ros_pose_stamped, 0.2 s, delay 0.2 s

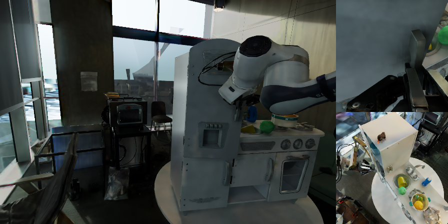R 570 -78 162, 59 -56 -58, -69 -72 1, 14. Camera 53 493 282, 88 -42 -21, -42 -91 3
pose: {position: {x: 0.5698, y: -0.0781, z: 0.1621}, orientation: {x: 0.825, y: -0.329, z: 0.425, w: 0.172}}
gripper: {position: 0.0141}

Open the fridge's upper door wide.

pose: {position: {x: 0.5138, y: -0.0206, z: 0.1623}, orientation: {x: 0.802, y: -0.397, z: 0.401, w: 0.197}}
gripper: {position: 0.0004}
